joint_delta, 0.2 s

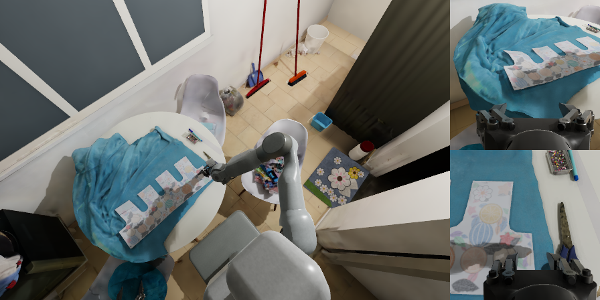R joints 36 51 -108 97 136 -2 36, 557 -198 52, 47 2 -88, 6 -100 1, 50. L joints 97 -68 -88 -114 -7 29 73, 291 440 182, 74 -35 -58, -40 -92 4, 89. Camera 149 -8 1335, 31 -26 -91, -64 -77 0

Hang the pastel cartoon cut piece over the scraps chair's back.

R492506503490501503497501
